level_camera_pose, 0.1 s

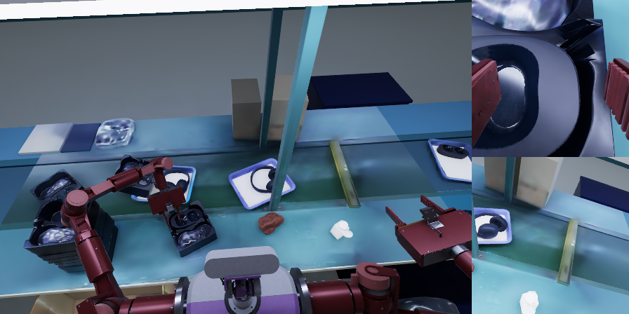R 473 625 342, -10 38 92, 94 -26 21, 92. L -317 1115 540, 21 81 -55, -88 -10 -47, 52. Camera 1215, -1 76 65, 100 1 0
R618656336490538592594474521092 L421779385521581445412490453052

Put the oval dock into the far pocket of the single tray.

L422778386521582446413491452053
